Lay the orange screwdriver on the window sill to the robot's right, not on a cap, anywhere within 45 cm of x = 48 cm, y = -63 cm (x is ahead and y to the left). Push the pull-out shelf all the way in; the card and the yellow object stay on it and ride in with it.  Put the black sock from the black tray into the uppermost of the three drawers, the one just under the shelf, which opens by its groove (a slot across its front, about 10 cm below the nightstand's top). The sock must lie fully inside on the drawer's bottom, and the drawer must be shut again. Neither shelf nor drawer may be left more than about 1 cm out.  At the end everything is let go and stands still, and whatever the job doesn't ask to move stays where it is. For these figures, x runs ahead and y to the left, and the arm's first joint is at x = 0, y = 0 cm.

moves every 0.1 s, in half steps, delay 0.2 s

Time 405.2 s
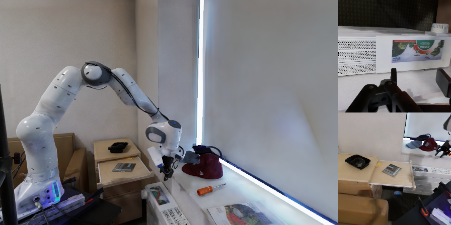C508 R492627478483594529458467585057e415486450

R425506522510504499500
R414508525512504500500
R433506517507502499500
R431506516507502499500
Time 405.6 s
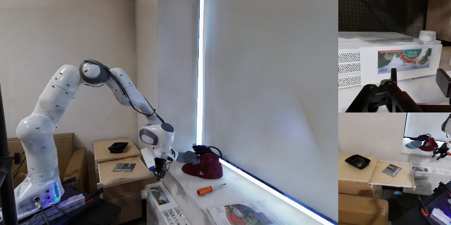C508 R481629484481592534460461583057e413483450

R427506518508504498500
R418510522510504499500
R433506512505504499500
R433512512505504499500
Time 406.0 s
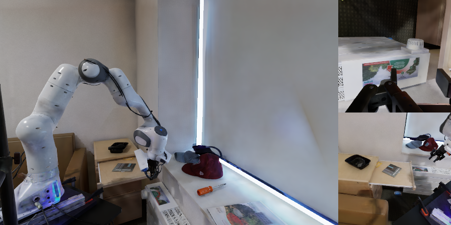C508 R471631489479589539460455580057e411482450

R434518515507504499500
R424524521509504500500
R441520510505504499500
R446534510505504499500
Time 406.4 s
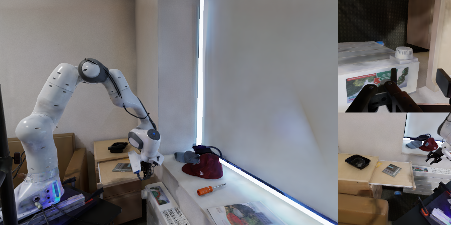C508 R460634494477587544462450578057e410481450

R449546512505504499500
R443560516506504501500
R457554507
R461568508502502501500
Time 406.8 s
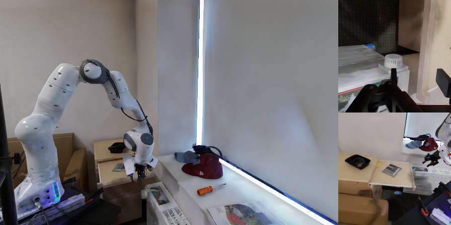C508 R451637499476583549463445575057e411482451

R469576510502502501500
R470584515503504499500
R482574511
R489574507500504500500
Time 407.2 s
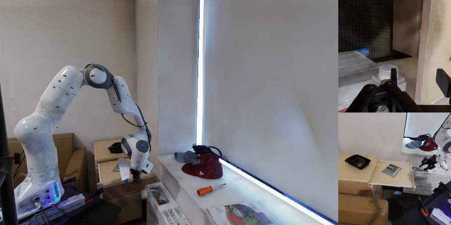C508 R444645502473581553464441572057e415487453

R495568504
R500564504498504499500
R501558503
R502552501498502499500
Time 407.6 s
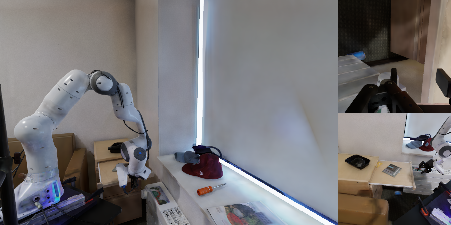C508 R440654505472579555465439571057e420493455

R501546498
R503534495
R504532493498504496500
R504530493498504496500
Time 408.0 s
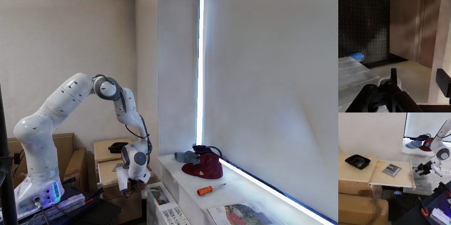C508 R439659507471578556465437570057e423498456

R501530494497504498500
R499534493497504498500
R499530493495504497500
R500526491495504497500
